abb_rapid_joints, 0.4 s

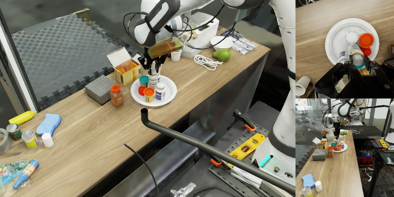R joints 18 31 -17 -115 12 143 8, 601 14 135, -2 -1 -100, 26 96 -1, 26. Camera -88 680 912, 52 -48 -70, -68 -73 0
MoveAbsJ [17.7,31.3,-16.6,-114.8,12.2,143.3,7.6], vmax, fine, tool0;
g_MoveTo 26.3;

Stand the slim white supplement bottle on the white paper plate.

MoveAbsJ [16.2,35.4,-14.7,-114.8,14.4,148.7,5.9], vmax, fine, tool0;
g_MoveTo 0.1;
